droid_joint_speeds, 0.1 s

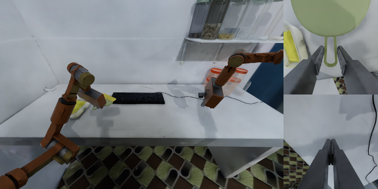R joints 71 47 -38 -81 107 69 -18, 811 -378 115, 19 1 -98, 89 -42 17, 0. L joints -16 86 -68 -88 -14 134 -13, 811 278 108, 31 9 -95, -40 -89 -22, 21. Base. Camera 366 2 506, 82 -1 -58, -1 -100 0

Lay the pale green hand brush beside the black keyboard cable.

[0.00, 0.00, 0.00, 0.00, 0.00, 0.00, 0.00, 1.00, -0.05, 0.41, 0.08, 0.25, -0.07, -0.22, -0.08, 0.88, 0.000, 0.000, 0.00]
